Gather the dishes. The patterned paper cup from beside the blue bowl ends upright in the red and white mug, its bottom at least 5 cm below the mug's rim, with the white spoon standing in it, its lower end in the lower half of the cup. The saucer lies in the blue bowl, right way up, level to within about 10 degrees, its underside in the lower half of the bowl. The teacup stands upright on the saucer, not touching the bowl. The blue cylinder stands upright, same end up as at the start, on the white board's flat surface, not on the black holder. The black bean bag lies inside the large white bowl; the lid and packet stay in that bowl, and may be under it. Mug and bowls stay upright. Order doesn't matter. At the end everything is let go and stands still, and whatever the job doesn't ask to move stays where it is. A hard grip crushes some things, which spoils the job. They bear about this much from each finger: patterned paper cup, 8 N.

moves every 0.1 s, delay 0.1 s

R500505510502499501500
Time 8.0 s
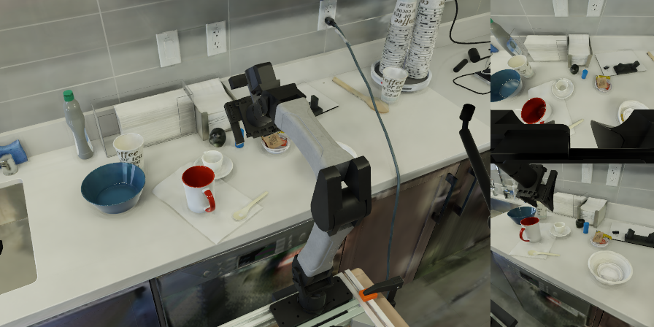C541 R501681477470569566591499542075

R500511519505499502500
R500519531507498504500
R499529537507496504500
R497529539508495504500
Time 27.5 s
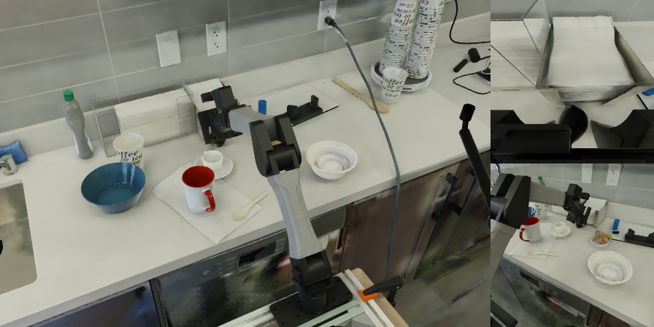C541 R476729540469564571592500540074

R496498509503500501500
R497499509
R497499508
R497496507
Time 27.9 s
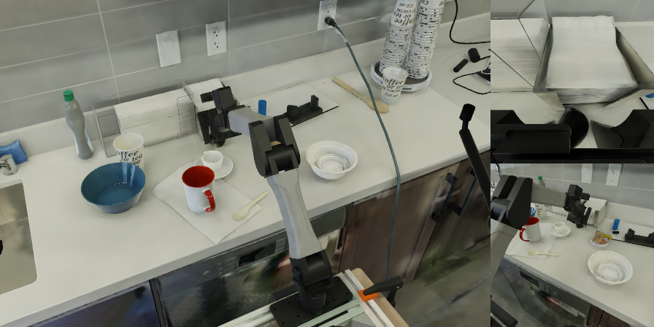C541 R475730542469563571592500540074

R498494506
R498494505
R499494504
R499494504502500501495
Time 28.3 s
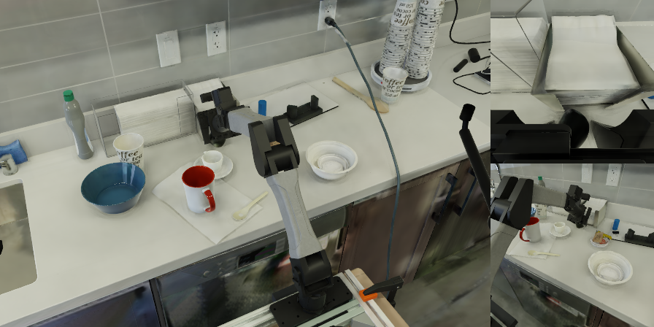C541 R475731542469563571592500540074

R499494504502500501495
R499495504502500501490
R499496504502500501490
R499498502501500500495
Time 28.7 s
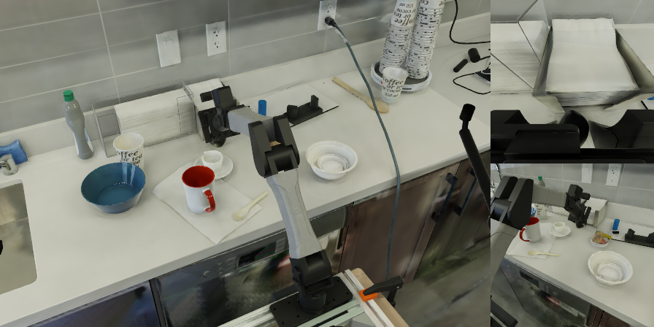C541 R475730543469562572592500540054

R500499501501500500490
R500499501501500500490
R500500500500500500490
R500500500500500500490
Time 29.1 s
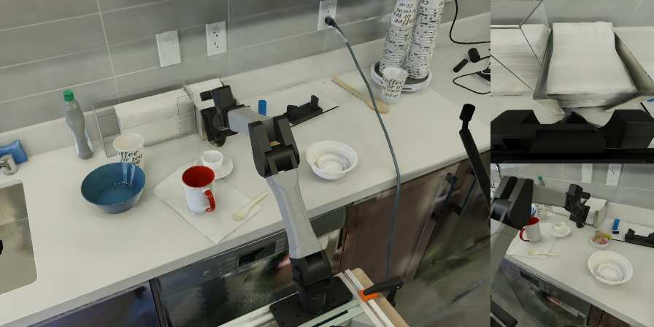C541 R475729544469561572592500540047

R500500500500500500495
R500500500500500500490
R500500500500500500495
R500500500500500500495
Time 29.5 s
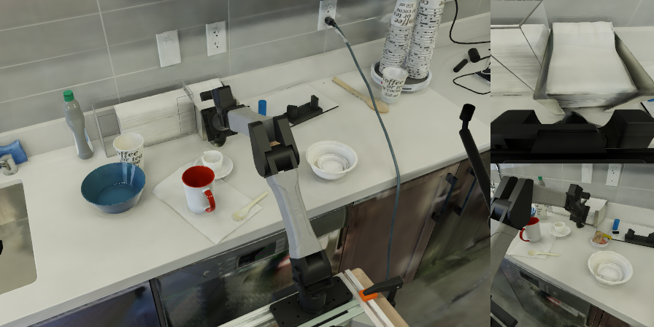C541 R475729544469561572592500540045

R500500500500500500495
R500500500500500500505
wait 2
R501489498
R502478496
R505463493
R509449489500501500500
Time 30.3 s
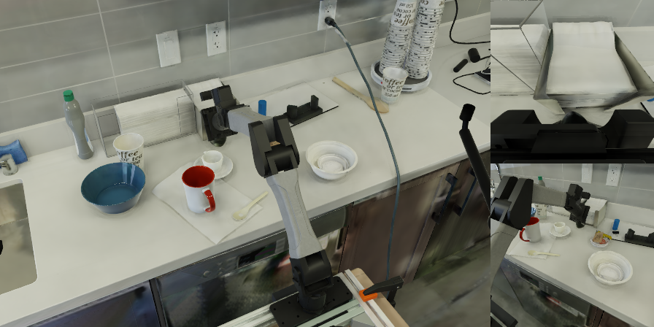C541 R475729543469562572592500540045

R521449482502504501500
R532451475503506502500
R536457474504507502500
R541466478504508502500
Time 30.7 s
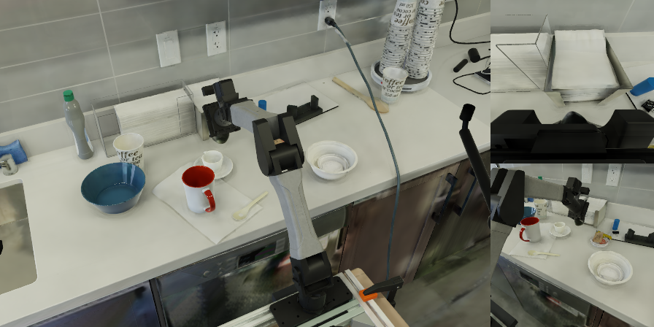C541 R479721538470564571592500538045

R543474481505509503500
R544480478504509503500
R544480477504509503500
R542474480505509503500
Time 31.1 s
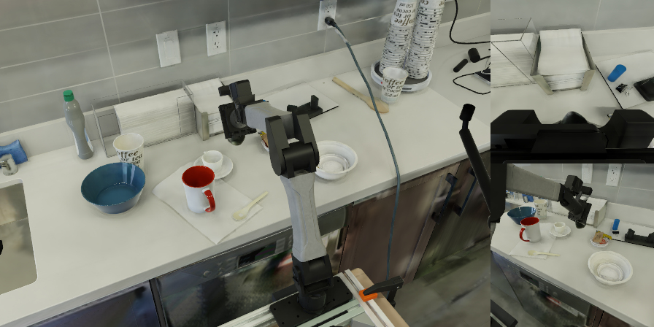C541 R492718530476564573595500531045

R541471481506509503500
R542470482505509502500
R543473481503509502500
R544477480502509502500
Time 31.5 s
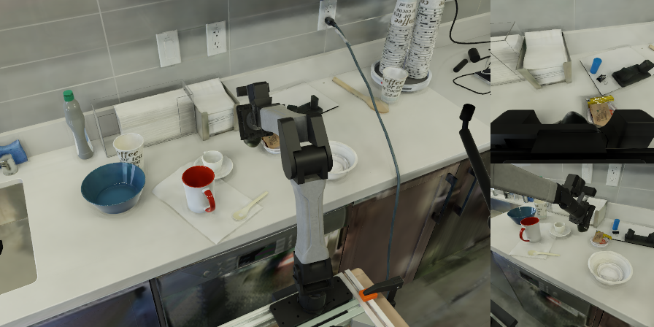C541 R505714525482562576597501522045

R546481479499509501500
R545484477496509501500
R544485476495508501500
R544488474493508500500
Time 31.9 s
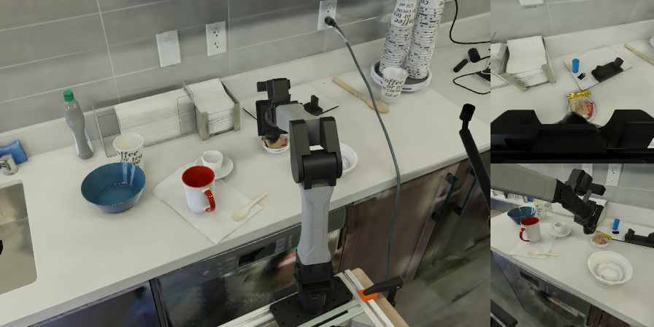C541 R519710522490562578599501512045

R544489473493508500500
R543490473492508500500
R542491474493508501500
R542490476494508501500
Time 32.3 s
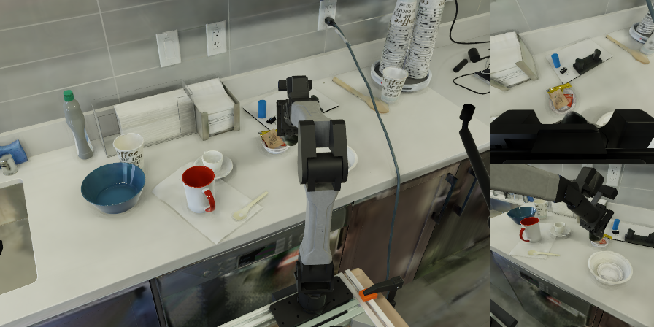C541 R535709517500567574600501500045

R541487477495508500500
R539487479497508500500
R535487481498507500500
R529488483499506500500
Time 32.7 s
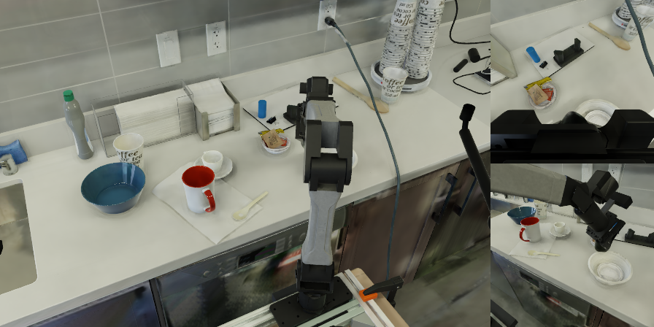C541 R549711513508572569599501488045

R524488485499504500500
R517488487500503500500
R513488488500502500500
R511488489
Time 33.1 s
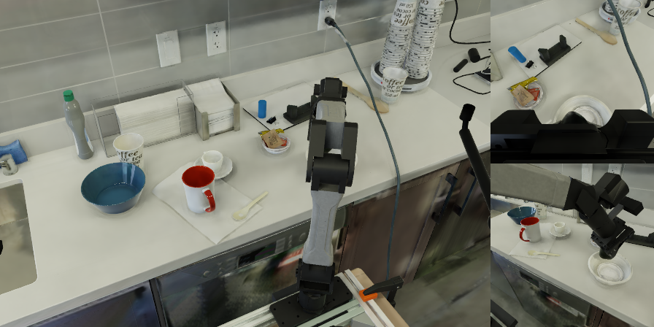C541 R557712510513574566598500481045

R510489490500501500500
R509489490
R507490490500501500500
R507490491
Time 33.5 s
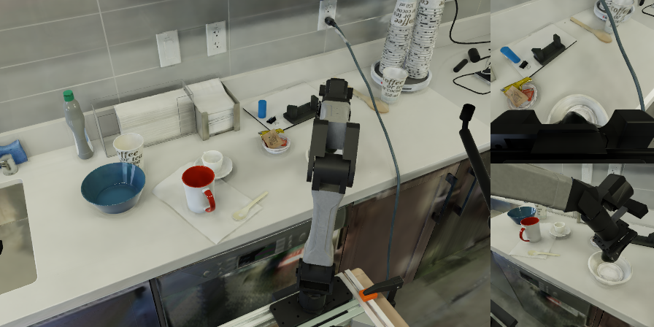C541 R561712509515574565598500478045

R508490491501501500500
R506490491
R503490492
R500490492
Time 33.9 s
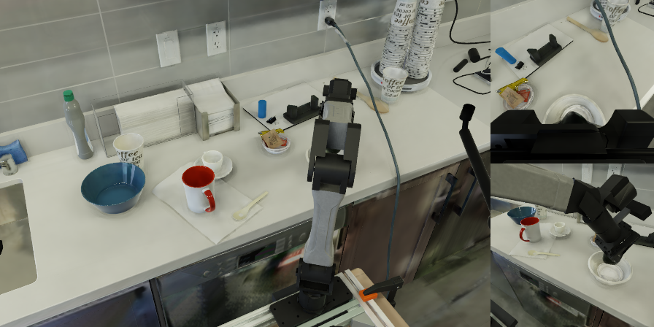C541 R563712509516574565597500476045

R499490493
R499490493
R499490493
R499491493
R500494494
R500499495
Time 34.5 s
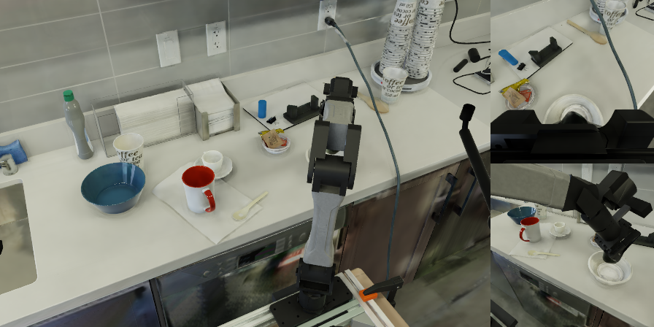C541 R563709508516573566597500476045

R499505497
R499507497
R499506498
R499504499
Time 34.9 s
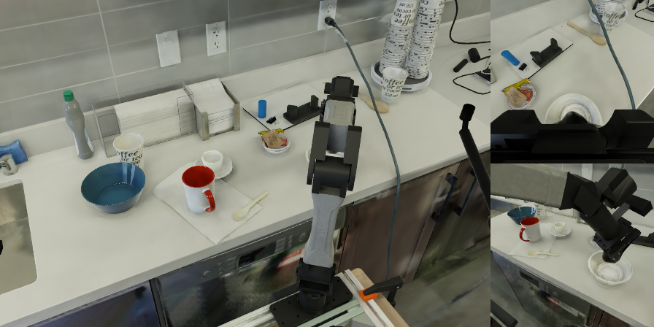C541 R563709507515573566597500477045

R500502501
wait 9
R500510502
R501519503
R501526504
R501528505
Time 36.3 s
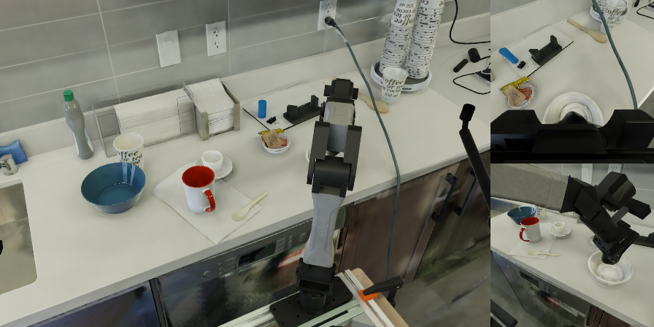C541 R563712506515574566597500477045

R502523506
R502512508503500499500
R502507508504500499500
R502506508504500499500
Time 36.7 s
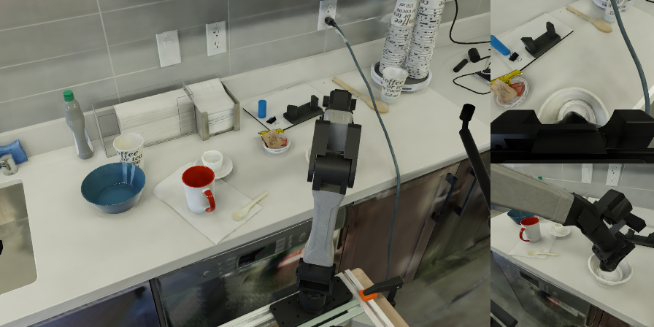C541 R563720506515576564597500477045

R502509506503500499500
R501510504
R501510504
R501509504
